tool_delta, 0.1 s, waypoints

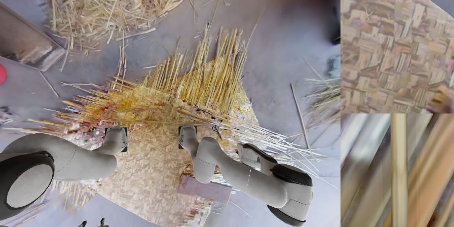R 809 875 -395, 1 100 -1, 19 -1 -98, 8. L -341 561 -590, 0 100 2, -100 0 -1, 78. Camera 908, 14 99 -1, 99 -14 0

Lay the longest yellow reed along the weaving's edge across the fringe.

R493497426501498500492
